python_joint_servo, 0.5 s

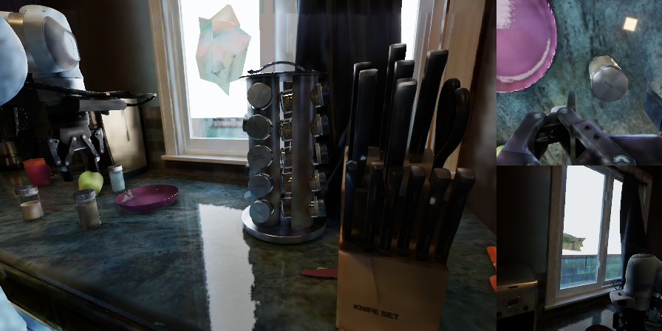R joints 53 -22 -21 -164 -16 145 -56, 290 201 134, 2 0 -100, -98 -21 -2, 69. Camera -47 -405 278, 88 42 -24, 42 -91 -4
arm.servo_j([0.928, -0.380, -0.364, -2.867, -0.276, 2.534, -0.978])
arm.gripper.move(0.069)

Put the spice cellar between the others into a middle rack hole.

arm.servo_j([0.931, -0.366, -0.363, -2.876, -0.250, 2.542, -0.977])
